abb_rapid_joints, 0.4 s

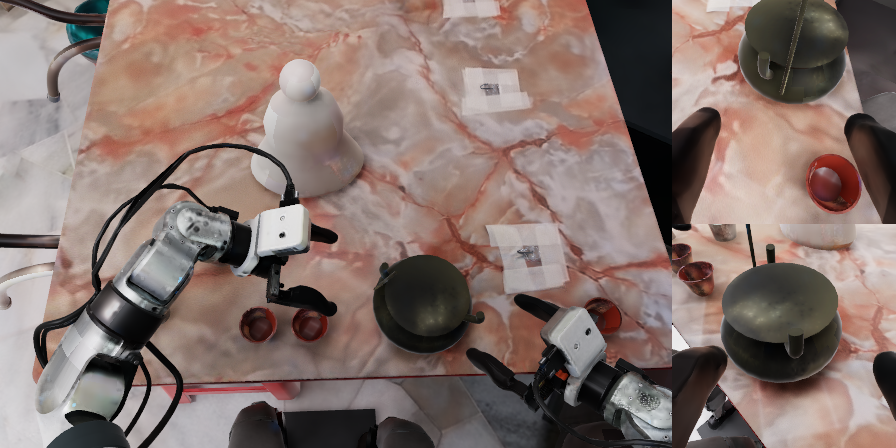R joints 48 -78 -12 -19 62 -11 34, 213 -209 446, 65 62 -43, 69 -72 0, 75. L joints -52 40 -38 5 -27 34 -68, 290 -8 446, -7 -80 -59, -100 6 3, 73. Camera 76 -11 1059, 41 -1 -91, -3 -100 0
T_ROB_R: MoveAbsJ [48.0,-78.4,-12.4,-19.2,62.5,-10.6,34.3], vmax, fine, tool0;
T_ROB_R: g_MoveTo 75.0;
T_ROB_L: MoveAbsJ [-52.1,40.1,-37.7,4.6,-26.7,34.3,-67.7], vmax, fine, tool0;
T_ROB_L: g_MoveTo 73.0;

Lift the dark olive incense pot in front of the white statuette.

T_ROB_R: g_MoveTo 75.4;
T_ROB_L: MoveAbsJ [-55.1,35.5,-38.1,15.3,-25.5,26.4,-71.8], vmax, fine, tool0;
T_ROB_L: g_MoveTo 75.8;
